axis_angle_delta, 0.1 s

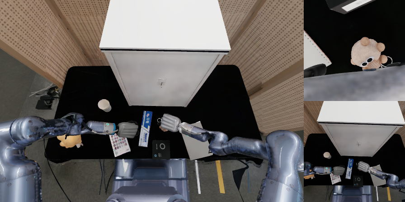R 361 -132 97, -4 -11 -99, 39 91 -11, 90, tips -12 81 134, -17 156 142, -21 85 84, -35 80 71, -51 87 61. L 342 113 111, 38 20 -90, -15 -95 -27, 89, tips -17 84 133, -12 158 137, 6 84 83, 22 84 71, 39 90 64. Camera 193 -25 891, 38 0 -93, -1 -100 0

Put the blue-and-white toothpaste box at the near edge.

right position: 0.1 -2.5 0.0; rotation: 0.31 -0.26 -0.91 2.0; gripper: 9.5; thumb: 0.0 0.1 -0.1
left position: 0.2 -2.0 -0.5; rotation: 0.88 0.35 0.33 0.3; gripper: 8.6; index: 0.0 0.1 0.0
